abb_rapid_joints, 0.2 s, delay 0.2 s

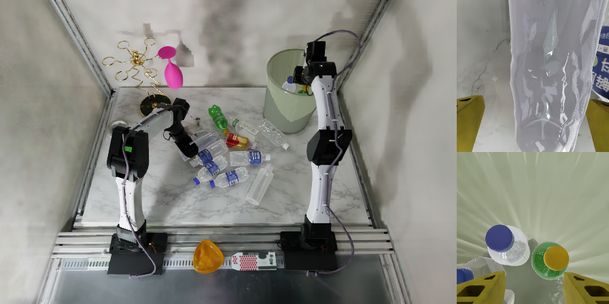R joints 1 135 146 -59 6 5, 601 -328 233, 66 -11 -74, -16 -99 1, 41. L joints -16 122 92 -58 10 37, 384 155 40, -1 -19 -98, -81 -57 12, 80. Camera -166 -6 965, 50 -1 -87, -1 -100 1
T_ROB_R: MoveAbsJ [0.9,135.2,145.9,-58.9,6.2,5.1], vmax, fine, tool0;
T_ROB_R: g_MoveTo 41.2;
T_ROB_L: MoveAbsJ [-16.3,121.7,91.7,-57.6,10.0,37.0], vmax, fine, tool0;
T_ROB_L: g_MoveTo 79.6;

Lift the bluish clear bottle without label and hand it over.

T_ROB_R: MoveAbsJ [3.5,121.9,138.9,-62.4,6.6,4.7], vmax, fine, tool0;
T_ROB_R: g_MoveTo 41.5;
T_ROB_L: MoveAbsJ [-16.7,122.3,89.5,-54.8,9.7,36.3], vmax, fine, tool0;
T_ROB_L: g_MoveTo 80.6;
